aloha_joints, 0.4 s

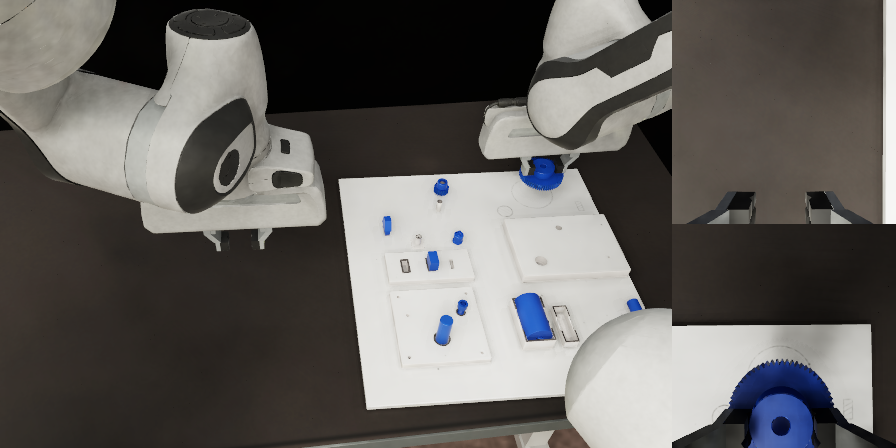R joints -56 37 42 -121 -46 143 66, 547 -384 71, 0 -4 -100, -6 -100 4, 33. L joints -9 7 -16 -147 3 153 21, 408 57 129, 0 0 -100, -6 -100 0, 27. Camera -98 27 708, 66 -11 -74, -14 -99 2
[-0.162, 0.115, -0.273, -2.562, 0.061, 2.669, 0.358, 0.34, -0.980, 0.647, 0.724, -2.119, -0.803, 2.492, 1.160, 0.42]

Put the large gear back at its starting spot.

[-0.162, 0.115, -0.273, -2.562, 0.061, 2.669, 0.358, 0.35, -0.956, 0.745, 0.687, -2.058, -0.815, 2.509, 1.132, 0.00]
